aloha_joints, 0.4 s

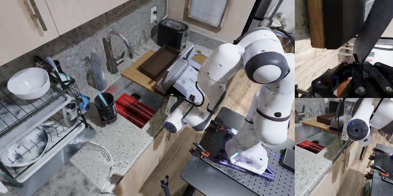R joints 21 14 1 -150 -67 102 -106, 349 -96 202, 5 -94 -33, 0 -33 94, 3. Camera 157 654 1074, 38 -52 -77, -81 -59 0
[0.370, 0.236, 0.014, -2.626, -1.171, 1.782, -1.846, 0.03]

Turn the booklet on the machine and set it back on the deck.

[0.377, 0.095, 0.024, -2.659, -1.129, 1.746, -1.966, 0.00]
